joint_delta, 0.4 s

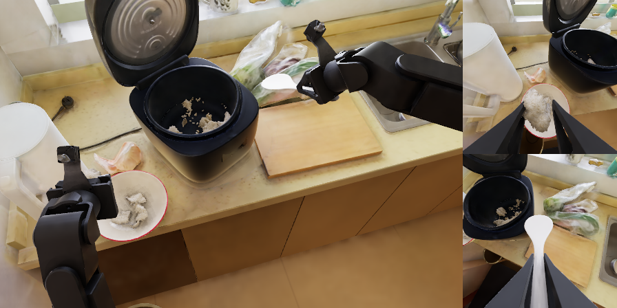R joints -82 50 85 -98 -87 -24 47, 557 -212 278, 59 29 -75, 41 -91 -3, 16. L joints 17 -7 7 114 14 -9 -77, 483 234 219, 82 -11 -56, -14 -99 0, 41. Camera 113 71 773, 54 -15 -83, -27 -96 0

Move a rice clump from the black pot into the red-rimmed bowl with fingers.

R500500500500500500500484 L488501493446488494504499
